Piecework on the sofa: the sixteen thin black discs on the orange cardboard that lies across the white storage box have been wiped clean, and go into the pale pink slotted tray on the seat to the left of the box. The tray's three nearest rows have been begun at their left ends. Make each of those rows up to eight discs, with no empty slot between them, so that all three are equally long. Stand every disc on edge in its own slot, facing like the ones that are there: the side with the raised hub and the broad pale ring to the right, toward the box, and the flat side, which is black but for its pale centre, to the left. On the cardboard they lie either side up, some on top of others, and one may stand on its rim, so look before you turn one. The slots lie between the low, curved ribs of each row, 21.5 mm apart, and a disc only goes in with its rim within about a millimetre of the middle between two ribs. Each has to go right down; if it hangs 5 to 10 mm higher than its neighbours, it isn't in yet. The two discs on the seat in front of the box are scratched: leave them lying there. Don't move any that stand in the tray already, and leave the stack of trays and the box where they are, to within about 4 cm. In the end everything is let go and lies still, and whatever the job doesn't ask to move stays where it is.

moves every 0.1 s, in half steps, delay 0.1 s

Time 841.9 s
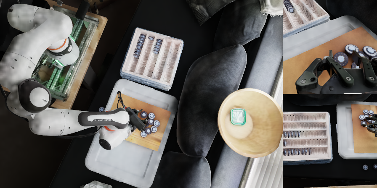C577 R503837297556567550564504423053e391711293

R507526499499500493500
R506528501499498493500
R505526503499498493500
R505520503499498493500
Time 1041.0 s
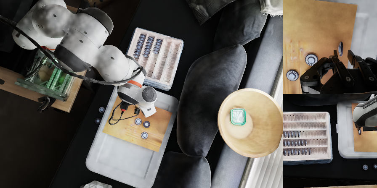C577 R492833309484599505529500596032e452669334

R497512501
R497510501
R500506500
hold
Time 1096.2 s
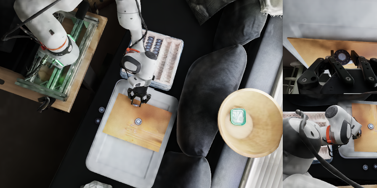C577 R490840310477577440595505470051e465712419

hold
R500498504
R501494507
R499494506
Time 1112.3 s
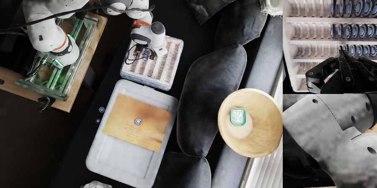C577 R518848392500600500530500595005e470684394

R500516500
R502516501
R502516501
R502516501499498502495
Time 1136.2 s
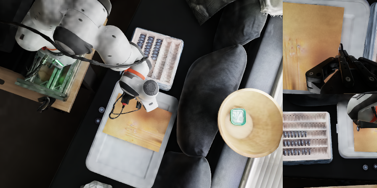C577 R496823318487599505531499595006e453661347

R552534684493500488495
R552540678493500488495
R553546672493500488495
R552550660493500488495
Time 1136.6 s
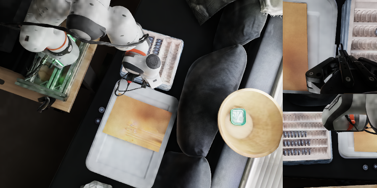C577 R504826347493600503530499595006e458662360

R552552651493502488495
R551556635494502490495
R552558623495502493495
R550562599495500496495
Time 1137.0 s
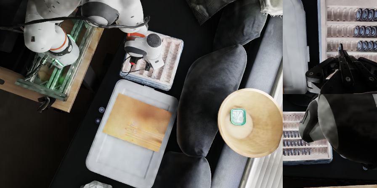C577 R511832372498600501530499595006e464667374

R545564581
R539566554
R532566535
R524560516
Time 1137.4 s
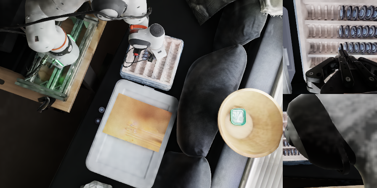C577 R515838386498600501530499595006e467673383

R517552501
R513540495
R513528495
R512520497
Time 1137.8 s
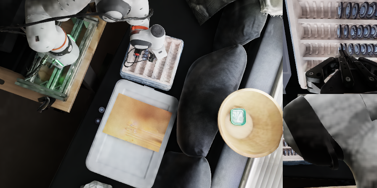C577 R516844387498600501530500595006e470679385

R512514497
R511512496
R509512495
R509512495
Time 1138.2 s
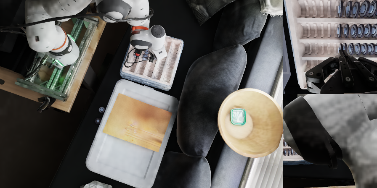C577 R517845387499600501530500595006e470680385

R506512496
R504510497
R503506499
hold
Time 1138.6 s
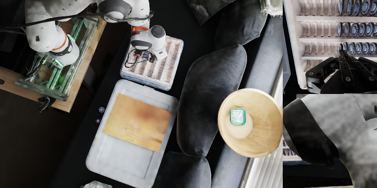C577 R517846387499600500530501595006e471681386

hold
hold
hold
hold
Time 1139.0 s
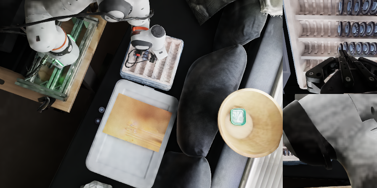C577 R518847387499600499530501595005e471682386

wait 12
R497502501
R499508502
R499508502
R499508502
R499508502
R499508502
R499508502
R500508500
R500506500
R502504501
R504504502
R505502503
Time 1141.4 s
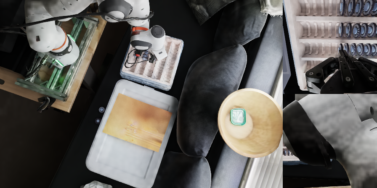C577 R517847386499600499530501595005e471682386

R505502503
R504500502
R503500499
hold
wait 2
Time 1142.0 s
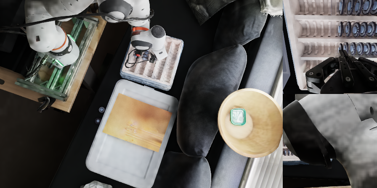C577 R518847387499600499531501595005e471683386

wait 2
R500504500
R500508500
R500510500
R502512501
R503512499
R503512499
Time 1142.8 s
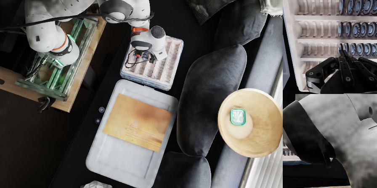C577 R518849387499600499531501595005e472684386

R503512499
R503512499
R503514499499500502495
R503514499
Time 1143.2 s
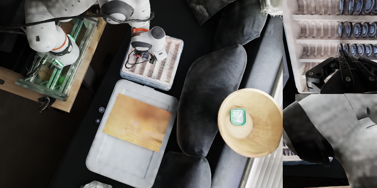C577 R518850387499600499531501595005e472685386

R503516499
R501518498
R501514498
R501510498
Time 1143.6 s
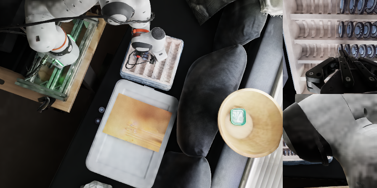C577 R518853387499600499531501595005e473687386

R501504498
hold
R501500498500500500514
R501500498500500500506
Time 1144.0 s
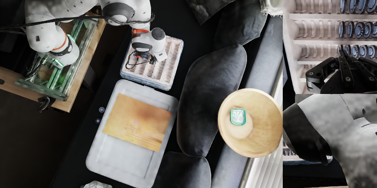C577 R518853387499600499530501595006e473688386

R500500500500500500505
hold
hold
hold
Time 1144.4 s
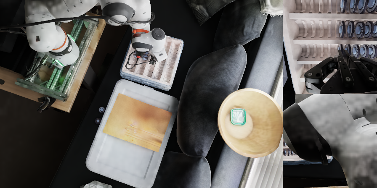C577 R518853387499600499531501595011e473687386

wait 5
R500496500
R500492500
R500482500
R500470500
R500448500
R496428498
R488402497
R480384495
R473366492499500506540
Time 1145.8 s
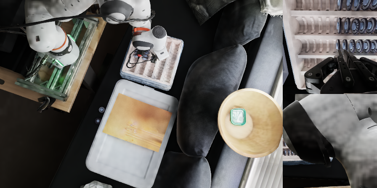C577 R521845387501600500531500595011e470680386

R468356489499498506540
R462350486497498505540
R459350485497498505540
R458362486496498505540
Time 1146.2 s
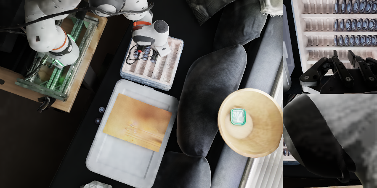C577 R520828386500600501532499595042e463667385

R459376489496496503540
R460402490496496503535
R462424491498498504525
R467452491498498504516
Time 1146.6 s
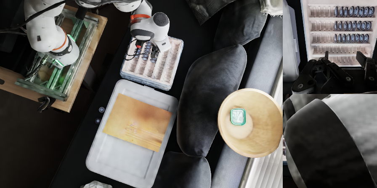C577 R519814386500600501531499595076e455656385

R471470491498498504506
R475480492
R477486491496496503500
R479486492
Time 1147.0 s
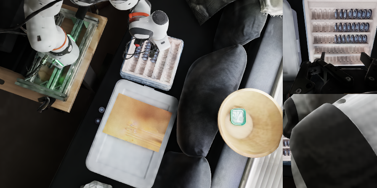C577 R517811386500600501532499595087e452653384

R481484493
R485484495
R488486497
R495492497
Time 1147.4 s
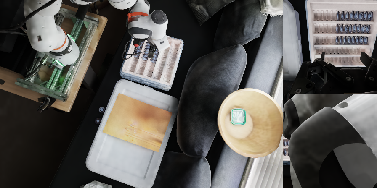C577 R515810385499600500530501595087e451652385

R498496499
hold
R502504501
R502504501
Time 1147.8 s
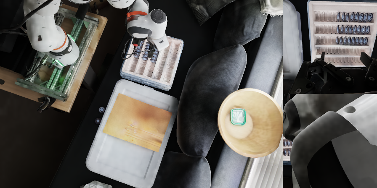C577 R515809385498600499530501595087e450651385

R502504501
R503504499
R503504499
R503504499
R503504499
R503504499
R502504501
R502504501
R502504501
R502504501
R504504500
R504502500
R506502501
R506500501
R504500500
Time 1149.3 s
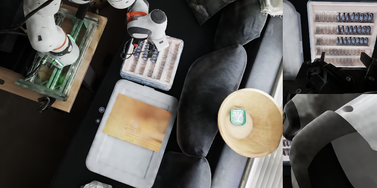C577 R515809385498600499530501595087e450651385

hold
hold
hold
hold
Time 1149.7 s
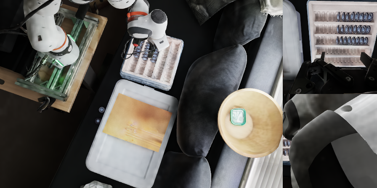C577 R515809385498600499530501595087e450651385

hold
hold
hold
hold
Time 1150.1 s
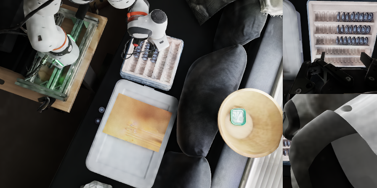C577 R515809385498600499530501595087e450651385

hold
hold
hold
hold
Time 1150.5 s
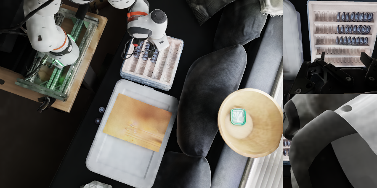C577 R515809385498600499530501595087e450651385

hold
hold
hold
hold
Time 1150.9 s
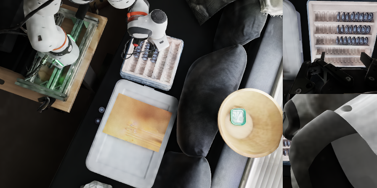C577 R515809385498600499530501595087e450651385

done
